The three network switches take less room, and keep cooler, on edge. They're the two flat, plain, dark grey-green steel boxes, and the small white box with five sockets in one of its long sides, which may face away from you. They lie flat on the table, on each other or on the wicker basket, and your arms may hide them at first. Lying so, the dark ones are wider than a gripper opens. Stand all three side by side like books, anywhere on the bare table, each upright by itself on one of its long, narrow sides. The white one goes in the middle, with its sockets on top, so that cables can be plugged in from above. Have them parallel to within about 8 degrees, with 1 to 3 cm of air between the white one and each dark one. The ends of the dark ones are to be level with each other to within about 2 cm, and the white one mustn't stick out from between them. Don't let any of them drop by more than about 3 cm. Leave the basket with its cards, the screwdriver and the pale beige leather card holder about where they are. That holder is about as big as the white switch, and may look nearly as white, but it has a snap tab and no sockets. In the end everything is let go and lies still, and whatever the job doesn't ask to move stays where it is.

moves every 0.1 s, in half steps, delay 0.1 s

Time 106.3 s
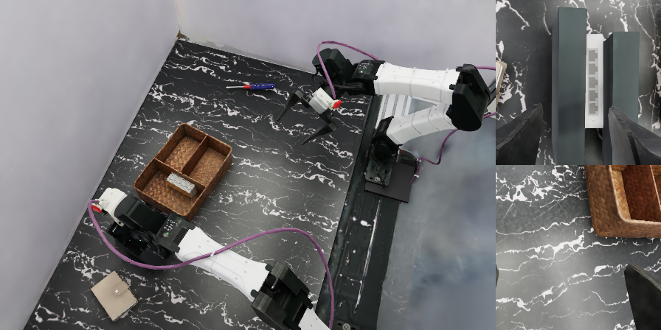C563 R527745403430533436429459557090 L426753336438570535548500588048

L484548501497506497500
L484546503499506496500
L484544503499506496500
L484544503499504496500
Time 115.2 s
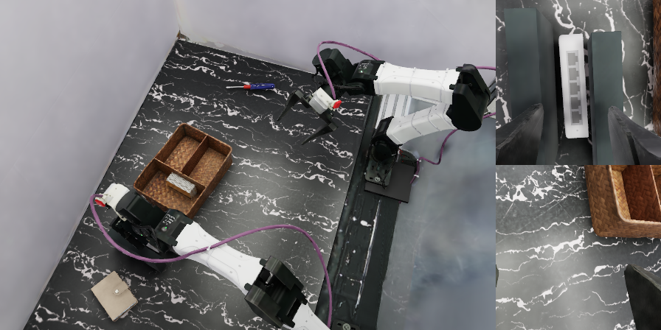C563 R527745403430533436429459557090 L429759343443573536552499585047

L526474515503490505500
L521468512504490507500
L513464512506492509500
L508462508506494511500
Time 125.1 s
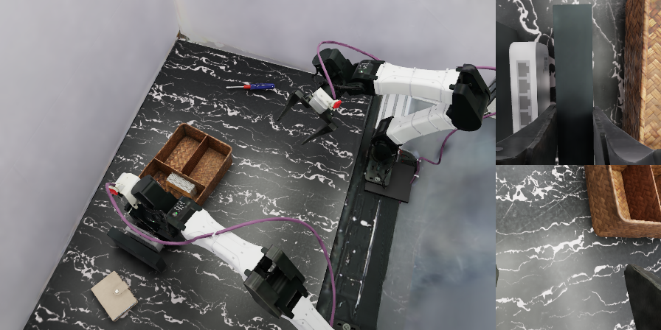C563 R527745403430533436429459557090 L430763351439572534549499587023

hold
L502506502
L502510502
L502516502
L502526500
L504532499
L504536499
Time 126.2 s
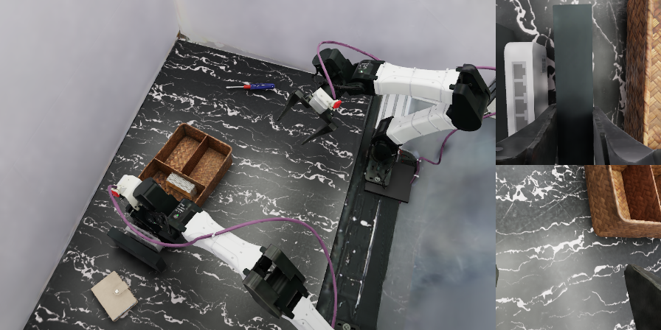C563 R527745403430533436429459557090 L430766351439571535549499587023

L502530500
L502532500
L502530500497500497516
L502530500497500497516
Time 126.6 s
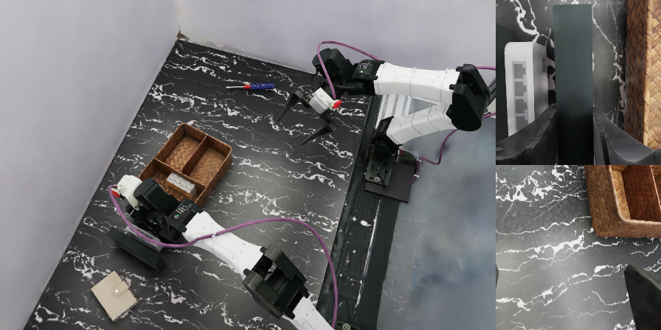C563 R527745403430533436429459557090 L430766351438570535549499587023

L502530500497500497515
L509538496494500493500
L514542491492500490500
L516542490491500488500
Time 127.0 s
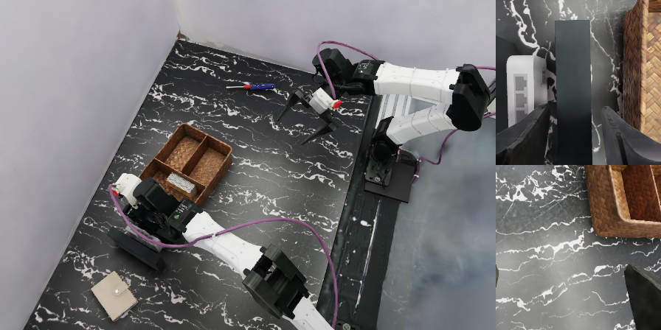C563 R527745403430533436429459557090 L429765353436568537549499587038

L513534493494500489500
L513528493494500489500
L513524493494500491500
L511508494494500491517
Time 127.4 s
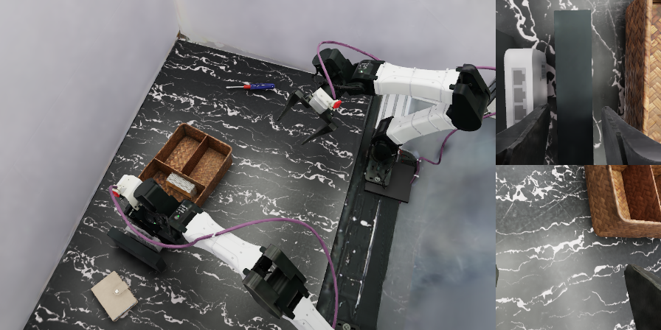C563 R527745403430533436429459557090 L430766352437569536549499587038

L511494494494500491517
L509468494494500493525
L504444499497500497513
L500422498500500498509
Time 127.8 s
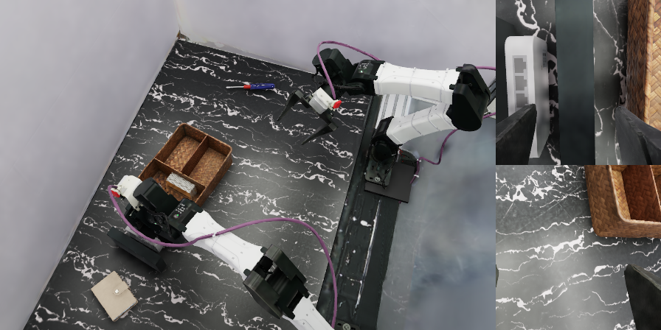C563 R527745403430533436429459557090 L431764351439572534549499587061

L501412496
L504404483500500498513
L510406469497500497513
L516422451494500491521
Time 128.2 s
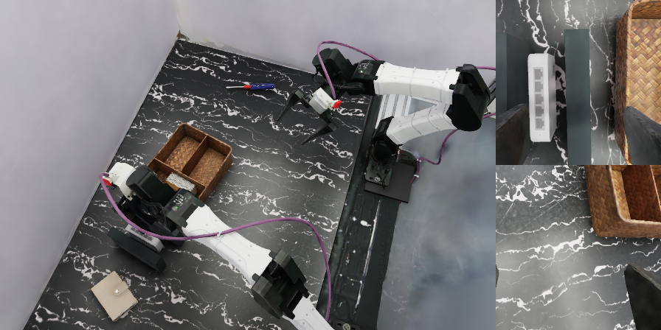C563 R527745403430533436429459557090 L429746351436568536548499588078

L520420440494500491512
L519432449494502491509
L521456456494504491500
L522484477494506489500
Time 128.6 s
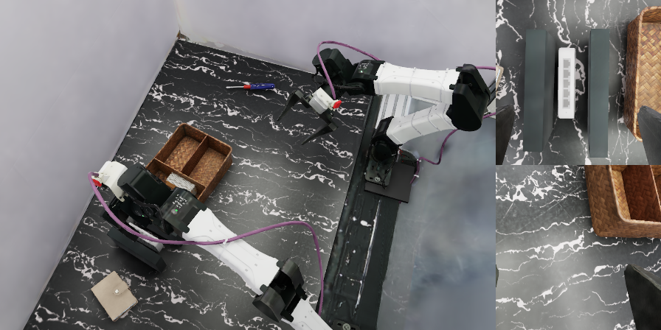C563 R527745403430533436429459557090 L430730343434567534546500589090

L518512490493506487500
L514520499495506489500
L509524502496506491500
L507522503498506492500
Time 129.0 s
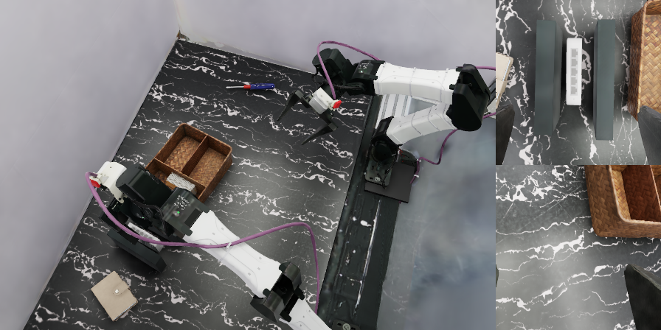C563 R527745403430533436429459557090 L431729341436569533546500589090

L505520505499506494500
L503518503499504494500
L501516504
L500512502
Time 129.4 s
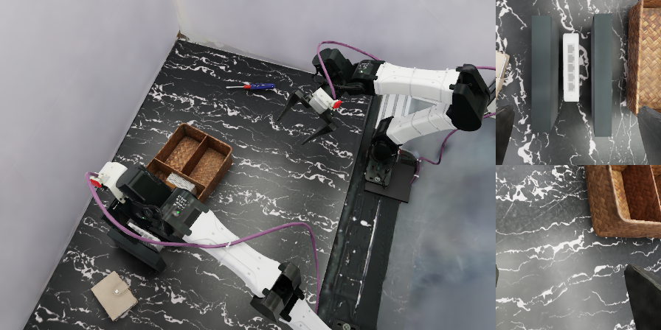C563 R527745403430533436429459557090 L432731341438571534548500588090

hold
L500488498
L500484498
L500484498
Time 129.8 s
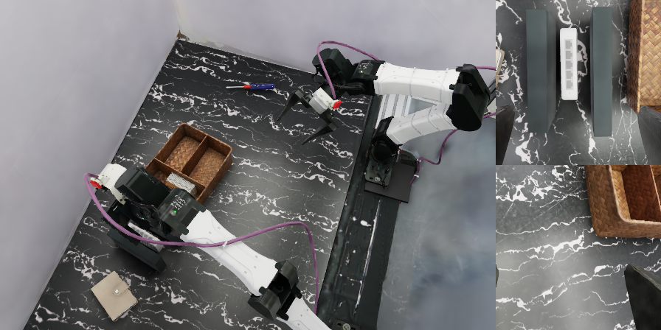C563 R527745403430533436429459557090 L432734342440573533548500588090

L500484498
L500486500
L500486500
L500486500
L500486500
L500486500
L500486500
L500488500
L500490500
L502494498
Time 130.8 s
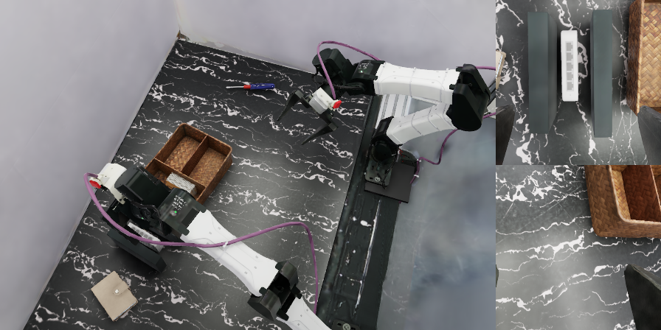C563 R527745403430533436429459557090 L432732342439572534548499588090

hold
L502502498
L502504498
L502506498
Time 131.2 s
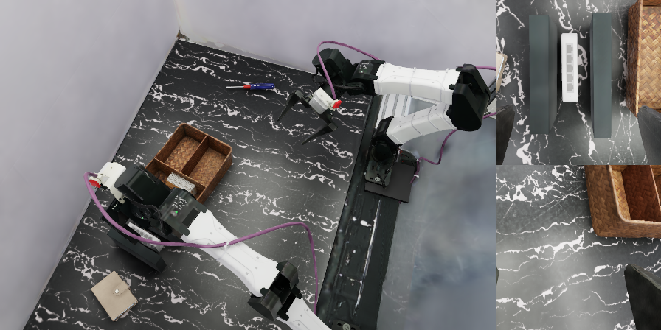C563 R527745403430533436429459557090 L432731342439571534548499588090

L502506498
L502506500
hold
hold
hold
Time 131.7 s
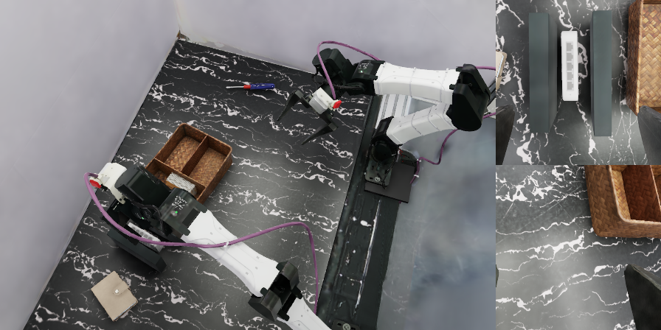C563 R527745403430533436429459557090 L432732341439572534548499588090

hold
hold
hold
hold
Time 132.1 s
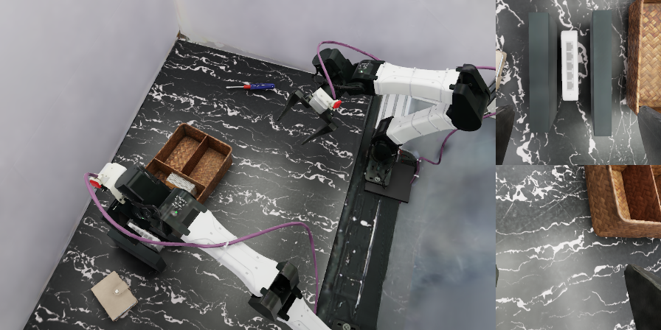C563 R527745403430533436429459557090 L432732341439572534548499588090

hold
hold
hold
hold
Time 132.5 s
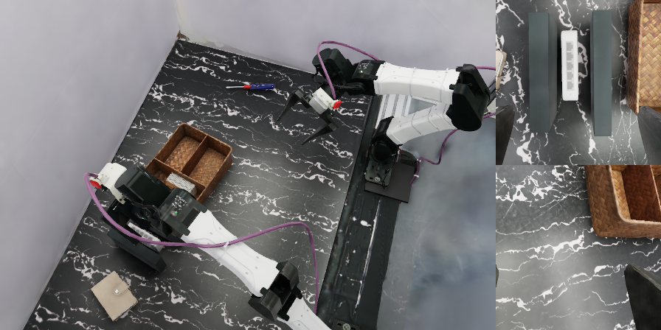C563 R527745403430533436429459557090 L432732341439572534548499588090

done
